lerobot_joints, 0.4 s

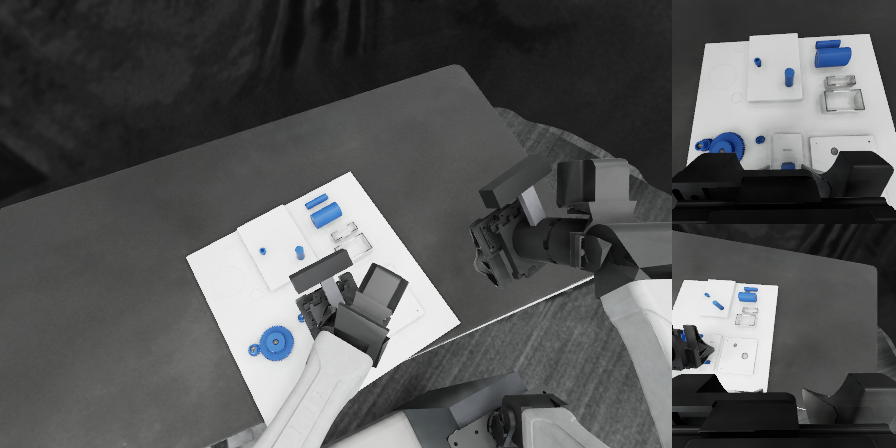R joints -24 67 65 -59 -18 -29, 239 -316 173, 54 11 -83, 18 -98 -1, 60. L joints -55 114 83 -43 -28 -55, 272 -60 37, 52 7 -85, 8 -100 -3, 49. Camera 147 0 762, 38 -18 -91, -43 -90 0
{"right_j1.pos": -23.5, "right_j2.pos": 66.8, "right_j3.pos": 64.8, "right_j4.pos": -59.2, "right_j5.pos": -18.3, "right_j6.pos": -28.9, "right_grip.pos": 80, "left_j1.pos": -55.4, "left_j2.pos": 114.0, "left_j3.pos": 82.9, "left_j4.pos": -43.1, "left_j5.pos": -27.7, "left_j6.pos": -55.5, "left_grip.pos": 66}

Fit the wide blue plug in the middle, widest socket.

{"right_j1.pos": -23.5, "right_j2.pos": 66.8, "right_j3.pos": 64.8, "right_j4.pos": -59.2, "right_j5.pos": -18.3, "right_j6.pos": -28.9, "right_grip.pos": 80, "left_j1.pos": -50.9, "left_j2.pos": 108.4, "left_j3.pos": 81.7, "left_j4.pos": -42.0, "left_j5.pos": -18.8, "left_j6.pos": -39.2, "left_grip.pos": 68}
